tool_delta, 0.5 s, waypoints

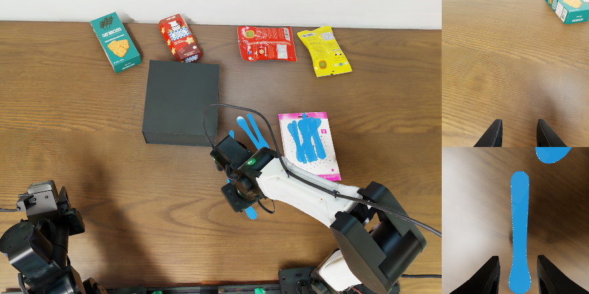R 114 892 197, -1 100 2, 83 0 55, 28. L -287 783 173, -20 46 86, 97 -1 23, 25. Camera 924, 6 94 34, 100 -7 0

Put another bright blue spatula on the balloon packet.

R494501522500495501499 L499500500500500501501
